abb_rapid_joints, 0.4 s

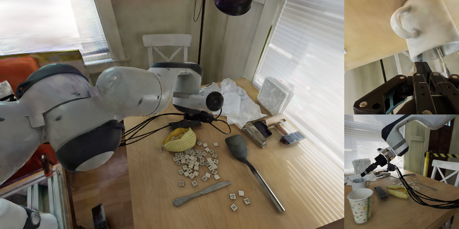R joints -14 57 30 -78 44 145 -86, 798 224 126, 30 75 -59, -82 52 23, 7. Camera 356 -335 705, 35 62 -71, 86 -51 -3
MoveAbsJ [-14.2,56.9,30.1,-78.4,44.4,145.2,-86.2], vmax, fine, tool0;
g_MoveTo 6.8;

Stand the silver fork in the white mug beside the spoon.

MoveAbsJ [-14.0,57.3,30.3,-77.6,44.9,144.9,-88.0], vmax, fine, tool0;
g_MoveTo 0.3;
